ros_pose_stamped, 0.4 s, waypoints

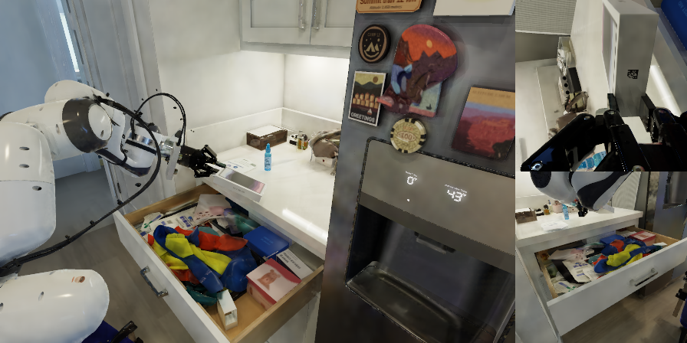R 705 123 109, 39 -85 -36, -14 33 -93, 25. Camera -82 -460 581, 79 43 -45, 48 -88 0
pose: {position: {x: 0.7047, y: 0.1233, z: 0.1085}, orientation: {x: -0.174, y: 0.805, z: -0.553, w: 0.126}}
gripper: {position: 0.0253}

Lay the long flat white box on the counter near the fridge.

pose: {position: {x: 0.7481, y: -0.0477, z: 0.1003}, orientation: {x: -0.215, y: 0.793, z: -0.550, w: 0.148}}
gripper: {position: 0.0000}
